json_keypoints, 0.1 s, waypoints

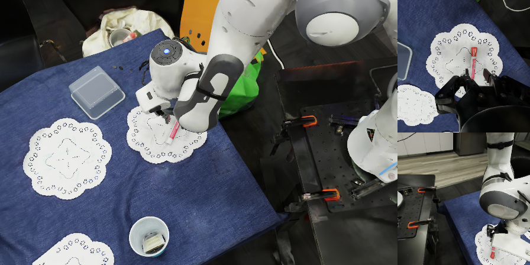R 504 -197 55, 0 -1 -100, -88 47 0, 45. Camera 515 322 1090, -6 -42 -91, -99 15 0
{"arm": {"points": [504.6, -196.0, 175.3, 533.1, -213.0, 55.4, 475.5, -181.9, 55.2]}}

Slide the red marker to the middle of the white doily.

{"arm": {"points": [505.5, -197.3, 174.5, 533.8, -213.1, 54.4, 476.6, -181.9, 54.5]}}
